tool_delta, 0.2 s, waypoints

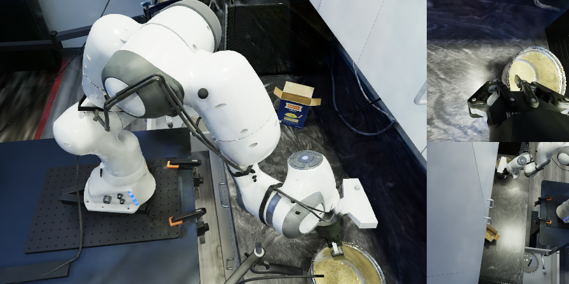R 329 793 321, 42 89 -18, -5 -17 -98, 42. Camera 869, 0 75 66, 100 0 0

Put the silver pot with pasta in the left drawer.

R504496513502502499458
